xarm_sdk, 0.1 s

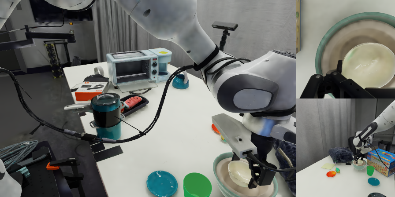R 636 -248 86, -3 1 -100, 35 94 0, 82. Camera 237 -435 519, 40 78 -47, 89 -45 0
arm.set_servo_cartesian([636.1, -248.2, 86.0, -179.9, -1.6, 159.4])
arm.set_gripper_position(785)

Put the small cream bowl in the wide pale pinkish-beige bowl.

arm.set_servo_cartesian([640.8, -252.1, 71.3, -179.4, 0.0, 159.6])
arm.set_gripper_position(399)
